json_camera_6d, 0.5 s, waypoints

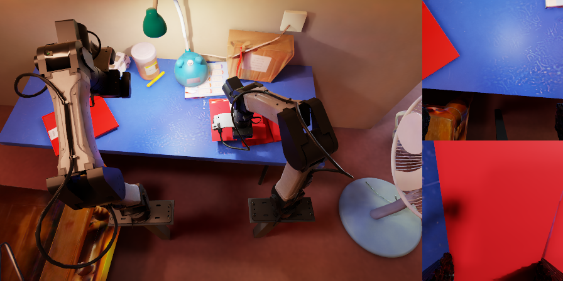R 105 -33 954, 2 37 93, -8 -93 37, 58. L -277 -139 727, 2 4 100, 100 -2 -2, 94. Camera 884, 0 -47 -88
{"right": {"position": [0.105, -0.033, 0.954], "rotation": [-0.997, 0.078, -0.010, -0.076, -0.925, 0.372], "gripper": 0.058}, "left": {"position": [-0.277, -0.139, 0.727], "rotation": [-0.022, -0.999, 0.042, 1.000, -0.022, -0.017], "gripper": 0.094}}

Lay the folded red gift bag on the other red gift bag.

{"right": {"position": [0.204, -0.046, 0.967], "rotation": [-0.997, 0.072, -0.014, -0.072, -0.944, 0.323], "gripper": 0.046}, "left": {"position": [-0.277, -0.139, 0.727], "rotation": [-0.021, -0.999, 0.042, 1.000, -0.022, -0.017], "gripper": 0.094}}
